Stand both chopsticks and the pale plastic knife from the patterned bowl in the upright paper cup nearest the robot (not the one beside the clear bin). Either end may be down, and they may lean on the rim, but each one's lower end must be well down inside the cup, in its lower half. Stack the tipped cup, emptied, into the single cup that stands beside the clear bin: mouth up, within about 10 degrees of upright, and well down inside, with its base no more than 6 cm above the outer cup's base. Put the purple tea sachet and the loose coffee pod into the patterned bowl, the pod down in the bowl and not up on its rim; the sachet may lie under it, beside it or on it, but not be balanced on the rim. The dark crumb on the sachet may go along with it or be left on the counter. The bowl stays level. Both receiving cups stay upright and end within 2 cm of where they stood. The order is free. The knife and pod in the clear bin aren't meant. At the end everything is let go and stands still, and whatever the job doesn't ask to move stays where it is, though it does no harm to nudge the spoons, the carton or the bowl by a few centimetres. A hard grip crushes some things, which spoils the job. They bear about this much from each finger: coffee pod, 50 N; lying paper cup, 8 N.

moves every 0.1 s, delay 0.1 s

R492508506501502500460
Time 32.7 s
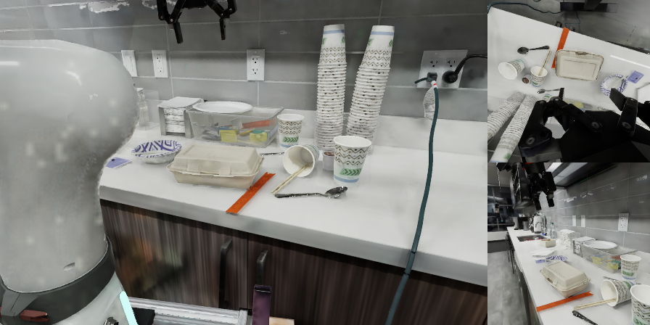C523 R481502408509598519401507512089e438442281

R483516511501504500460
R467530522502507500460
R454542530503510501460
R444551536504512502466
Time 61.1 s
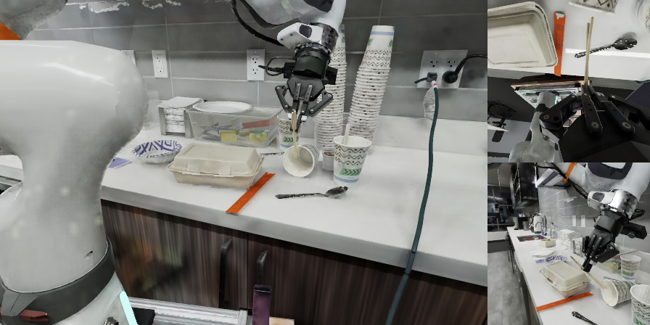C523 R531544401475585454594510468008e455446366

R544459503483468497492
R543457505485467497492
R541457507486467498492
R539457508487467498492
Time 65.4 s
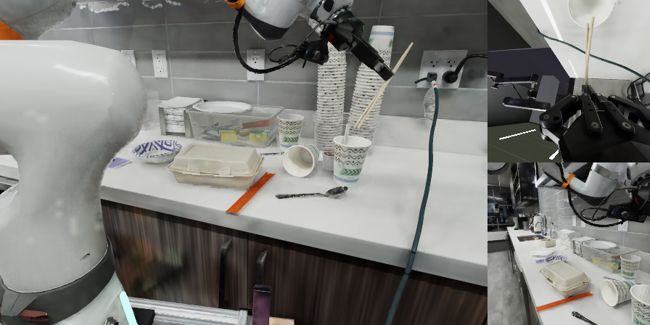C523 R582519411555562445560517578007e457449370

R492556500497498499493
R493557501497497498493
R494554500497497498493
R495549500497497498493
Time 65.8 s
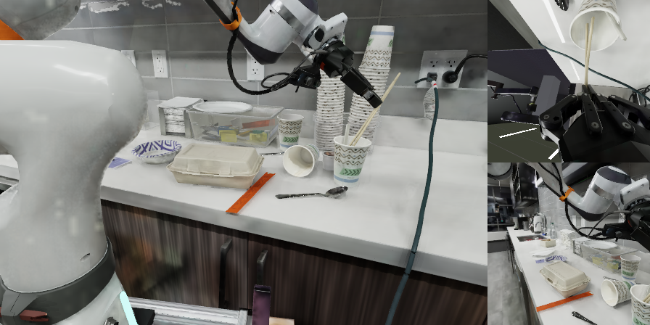C523 R578537411555561443559519578007e456453375

R498539500498498498493
R500530501
R503524501
R504521501
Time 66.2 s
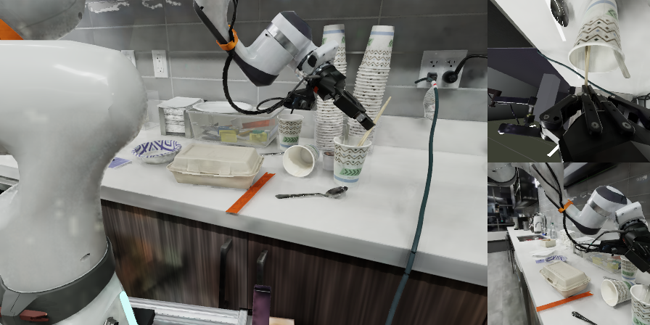C523 R576546410556558442559521578007e456456378

R504516501
R504511501
R504508501502499500522
R503508501502499500523
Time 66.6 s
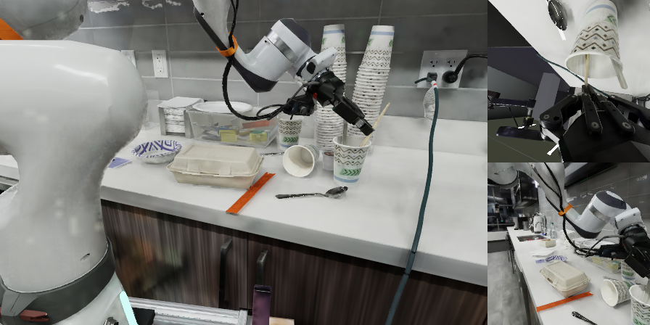C523 R576549410557558442559521578007e455458380

R502507501501499500522
R501505500501500501513
hold
hold
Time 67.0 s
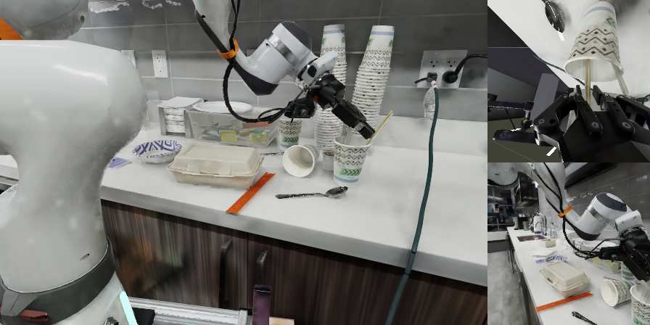C523 R577551411558558443558520579030e456458380

hold
hold
R499498501
R500498501
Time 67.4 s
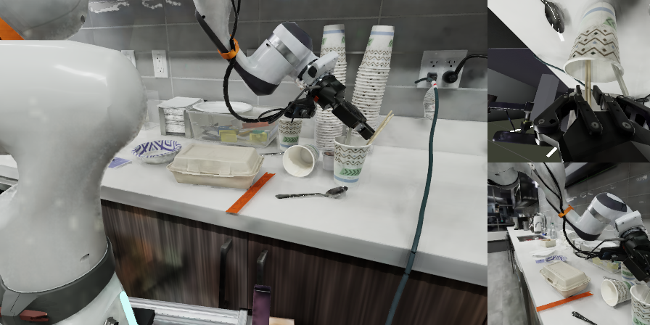C523 R577551410557559443558520579030e456458380

R500498501
R500498501
hold
hold
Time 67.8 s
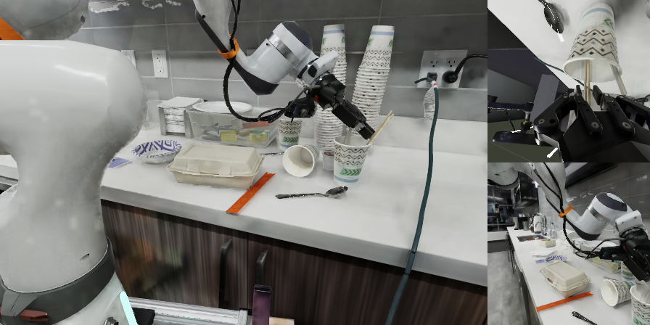C523 R577551411557559443558519579030e456458380

hold
hold
hold
hold
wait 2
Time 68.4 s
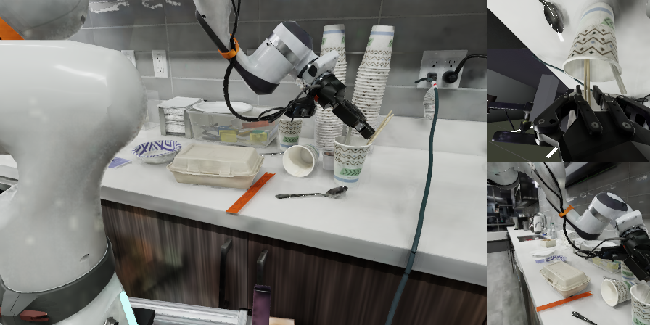C523 R577551411557559443558520579030e456458380

hold
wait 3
R494490504
R488480510
R477472518506505500500
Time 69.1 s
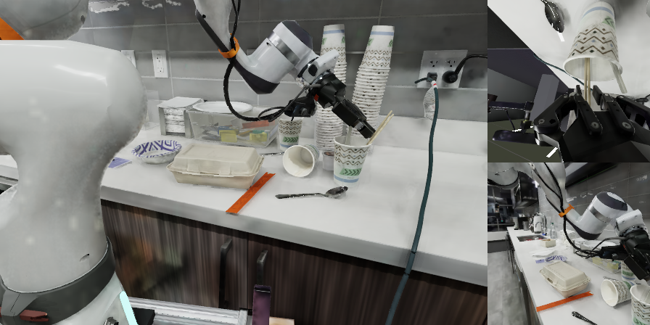C523 R577550411557559443558520579030e456458380

R468469523512511501500
R466475521519517502540
R469483517523521501540
R474492512525524501540
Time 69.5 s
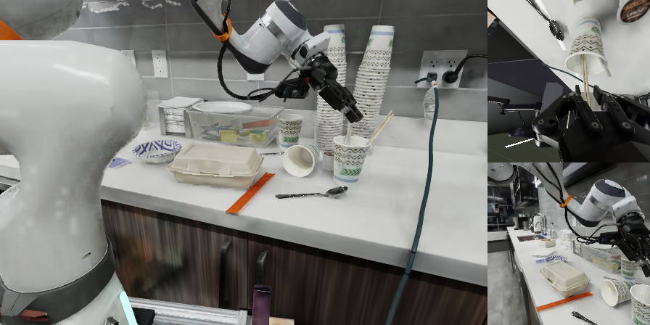C523 R569542417549567445566513574037e454454377

R477498508525525501536
R480501506525526501527
R481502505526526501518
R481503505526527501510
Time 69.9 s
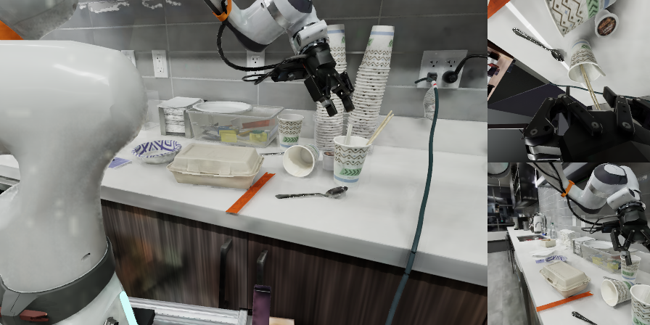C523 R562540421535582454581498558072e456450372

R480504505526527501500
R480505505527527501500
R480507504527527501500
R480508503527527501500
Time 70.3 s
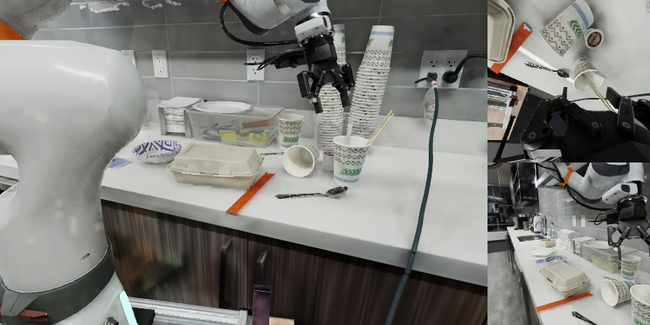C523 R556540424521593471594489531078e457445364

R479509502527527502500
R477510502528528502500
R474511502528528502500
R472513501528528503500
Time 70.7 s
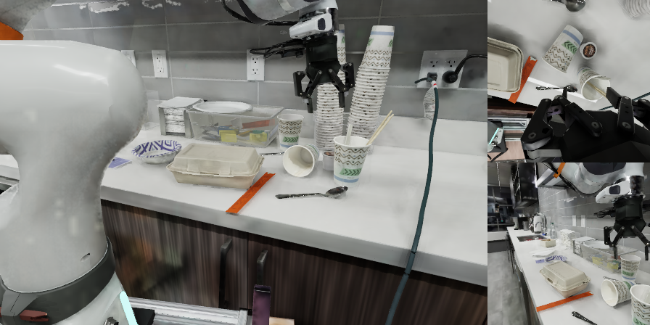C523 R553541426515598490599486507078e458440355

R469515501528527504500
R468518500528527504500
R467520499528528505500
R467524498527527505500
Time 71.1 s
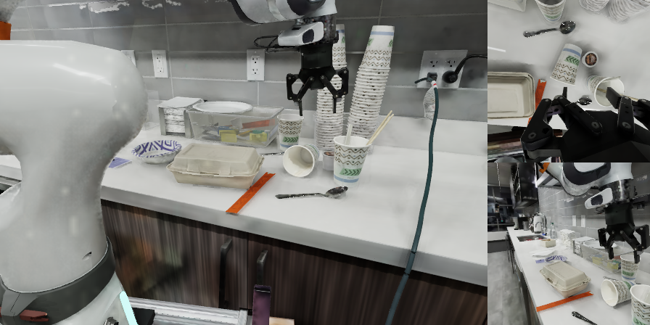C523 R548543427513598513597489479078e459436342

R467526497526525505500
R471524495521521504500
R475522494517517504500
R483515496511512503500
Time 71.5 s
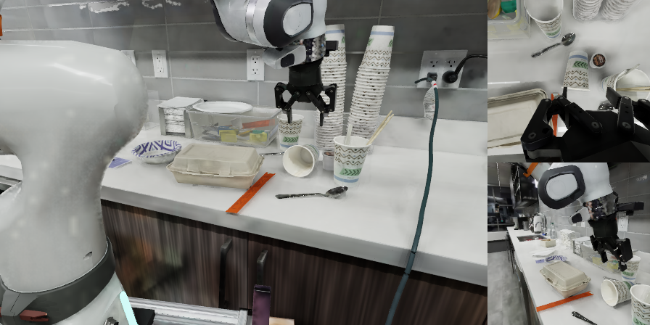C523 R541549427515593532591500458078e460434332

R489509497507508502500e499499495
R495505498504506501500
R498504498502504500500
R500504496501503500500
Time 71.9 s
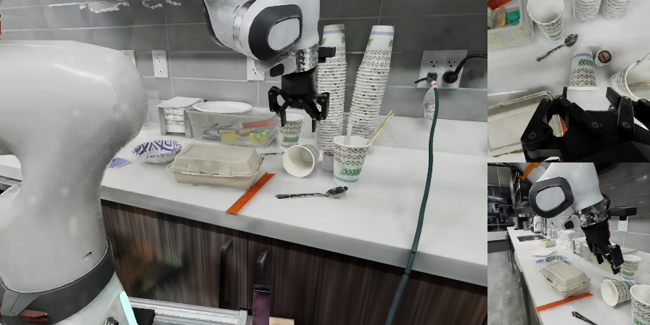C523 R537551427515591538588505452078e460434330

R500505496
R500505496
R500504497
R500502499
